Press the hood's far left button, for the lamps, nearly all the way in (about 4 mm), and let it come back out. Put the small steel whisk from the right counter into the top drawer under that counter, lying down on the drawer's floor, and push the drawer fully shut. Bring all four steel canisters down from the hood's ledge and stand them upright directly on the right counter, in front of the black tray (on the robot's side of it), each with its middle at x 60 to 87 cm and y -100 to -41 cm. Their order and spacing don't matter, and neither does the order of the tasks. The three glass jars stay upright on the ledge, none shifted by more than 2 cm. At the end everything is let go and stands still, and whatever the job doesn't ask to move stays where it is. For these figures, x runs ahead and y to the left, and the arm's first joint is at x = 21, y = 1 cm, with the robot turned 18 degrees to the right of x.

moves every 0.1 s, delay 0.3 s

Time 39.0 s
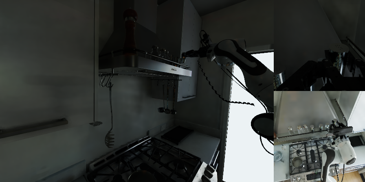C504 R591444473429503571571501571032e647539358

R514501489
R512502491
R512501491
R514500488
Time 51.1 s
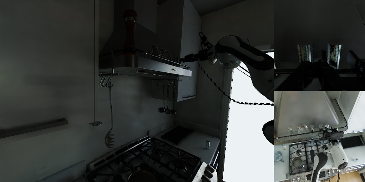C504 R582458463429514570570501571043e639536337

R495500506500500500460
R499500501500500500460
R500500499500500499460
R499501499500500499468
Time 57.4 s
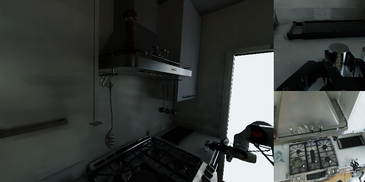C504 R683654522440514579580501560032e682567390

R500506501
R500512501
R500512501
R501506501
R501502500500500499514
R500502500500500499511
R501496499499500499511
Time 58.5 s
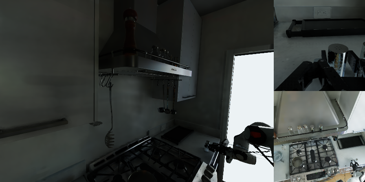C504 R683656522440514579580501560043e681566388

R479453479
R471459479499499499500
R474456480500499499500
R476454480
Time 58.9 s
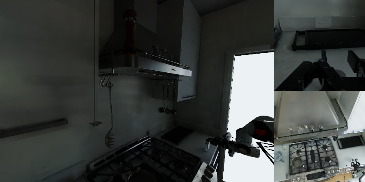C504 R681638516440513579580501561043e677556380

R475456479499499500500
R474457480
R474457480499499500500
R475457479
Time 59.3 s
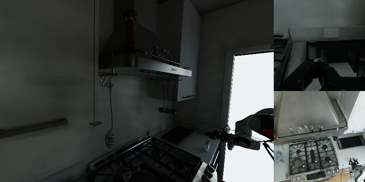C504 R670618508439513578579500562043e667545367

R475457479499498499500
R475457480
R475456481
R475457480
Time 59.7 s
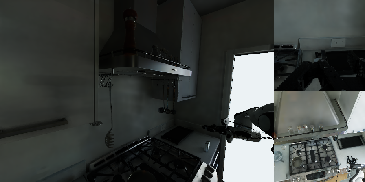C504 R658595499437513577577500563043e656537350

R475457480499499500500
R476458480
R476458481499499499500
R475458481
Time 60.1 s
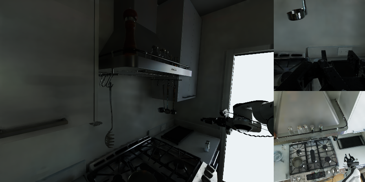C504 R647575491436513576577501564043e647535335

R475456481499499499500
R476457482
R477457482
R475457482499499499500
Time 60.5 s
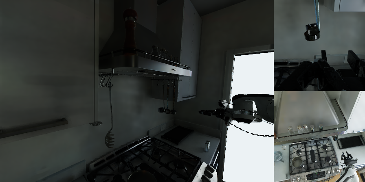C504 R638558484435513575576500565043e642536323

R475456482
R476457483
R476457483499499499500
R475456483
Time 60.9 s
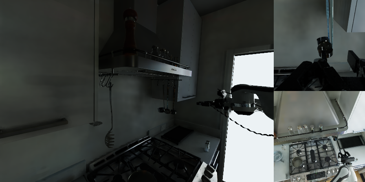C504 R625535475433513573574501567043e636539313

R477456483
R476457483499499499500
R476457483
R476456484
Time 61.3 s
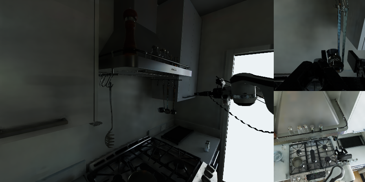C504 R615515467432513572573501568043e633540309

R476456484
R475456483499499499500
R477456483
R477455485
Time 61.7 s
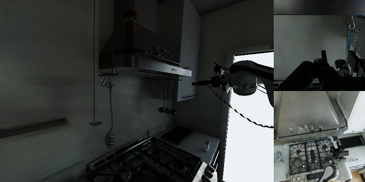C504 R606498459431513572572501569043e632541307

R475455486499500499500
R472456489
R472456491499499499500
R468456495
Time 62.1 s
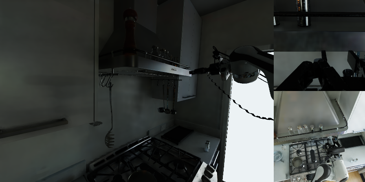C504 R595478451430513570571501570043e631541310

R467456497
R480475501
R495493503
R503504504
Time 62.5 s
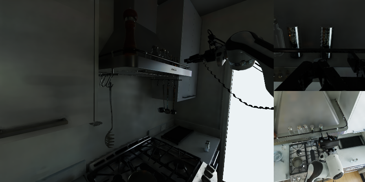C504 R582459446429514569570501572043e631539318

hold
hold
hold
hold
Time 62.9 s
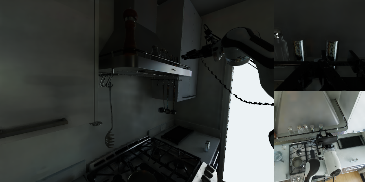C504 R579455446430514570570501571043e632538324

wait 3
R494502506
R488504512
R483504518
R483502519
R485501516
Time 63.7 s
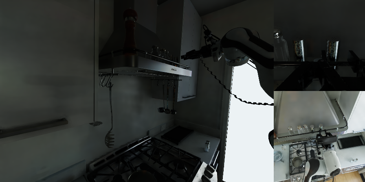C504 R577456447429514569570501571043e632538325

R488500513
R491500509
R492500508
R495500505500500501460
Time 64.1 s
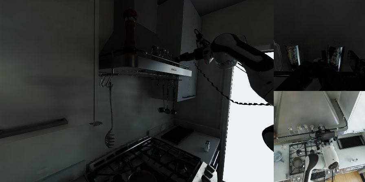C504 R571458454430514569570500571043e632537330

R498498502500500501460
R500498499500500500460
R500499499500500500468
R500490500502500501468
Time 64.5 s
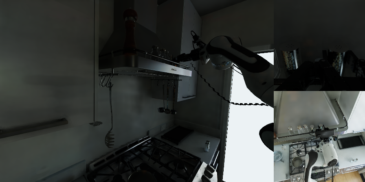C504 R568458457430514570570501571032e632537333

R500481500503500503468
R501470500505500505490
R502466499505500506490
R512476490503501504490
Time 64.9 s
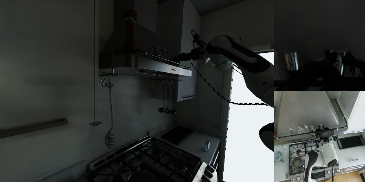C504 R568454457429511570570500571032e633537335

R521489482501502501490
R526497476500503500490
R525501477
R527503480500502500490
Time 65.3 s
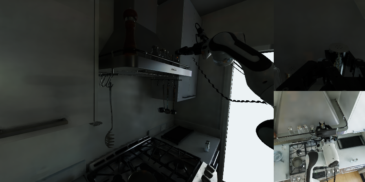C504 R574445454430504572572501570032e634537336

R527502480
R514501486500501500490
R511501489
R512501490500502500490
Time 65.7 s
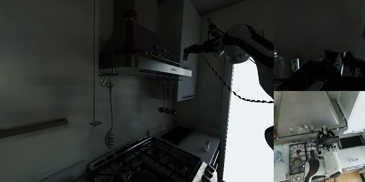C504 R585444445433504574574501567032e632537326

R515500487e495503486
R510501488
R508502493
R508501495
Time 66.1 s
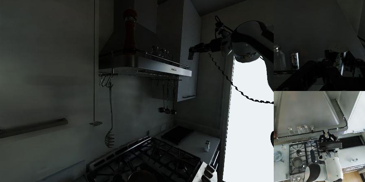C504 R590444440434504575576501566032e631538321

R505500494500501500490
R505500494
R505501494
R506501495
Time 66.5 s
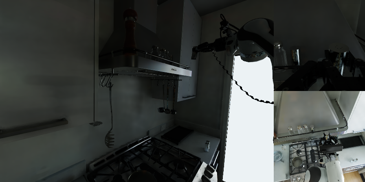C504 R593445438435504576576501565032e631539318

R504500496
R501500497
hold
hold
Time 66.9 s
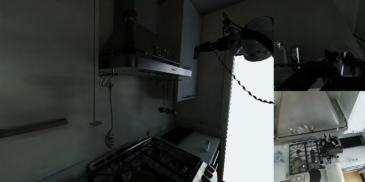C504 R596445436436504576576501565032e630539316

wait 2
R502502502e500500499
R509506511e502499503
R518513524e506497508
R527520537499499500490e511495514
R534527546499498499490e515494519
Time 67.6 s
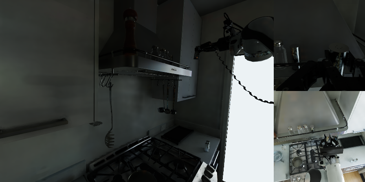C504 R596445437435504576576501565032e631539317

R540534552499497499490e517493522
R545544558499497499490e519494525
R548554562499497499490e521495527
R549563564499497500490e522496530
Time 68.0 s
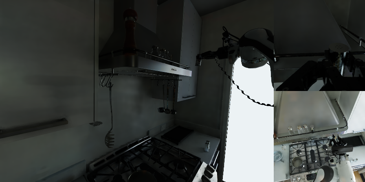C504 R611458456434506575575501566032e636537323

R550572564500497500490e524498532
R550582563500497500490e525500534
R548591559e526503536
R546598554500498500490e526505536
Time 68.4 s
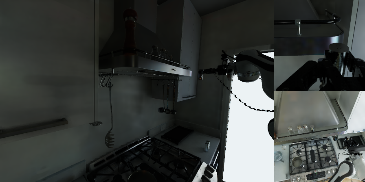C504 R633485484431508572573502569032e645536336

R542604548e525508536
R538610541e525511537
R534614533e525513536
R529614525e525516535
